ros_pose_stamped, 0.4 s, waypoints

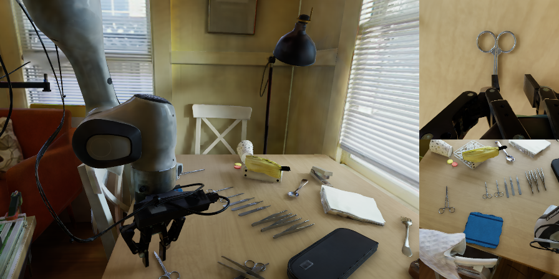R 366 -103 29, -2 1 -100, -99 -10 2, 31. Camera 252 -579 432, 43 86 -27, 90 -44 3
pose: {position: {x: 0.3657, y: -0.1031, z: 0.0294}, orientation: {x: 0.741, y: -0.671, z: -0.010, w: 0.005}}
gripper: {position: 0.0308}

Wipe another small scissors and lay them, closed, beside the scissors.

pose: {position: {x: 0.3826, y: -0.1099, z: 0.0137}, orientation: {x: 0.743, y: -0.669, z: -0.001, w: -0.002}}
gripper: {position: 0.0311}
